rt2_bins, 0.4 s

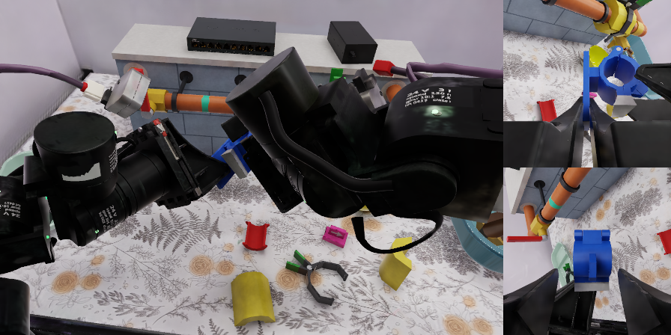R 209 26 242, 85 25 -46, -24 -60 -76, 68. L 211 72 204, 86 -48 -15, -28 -71 65, 6. Camera -113 2 519, 72 5 -69, 11 -99 4

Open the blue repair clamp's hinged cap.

0 128 128 128 128 128 128 67 128 128 128 128 128 128 255
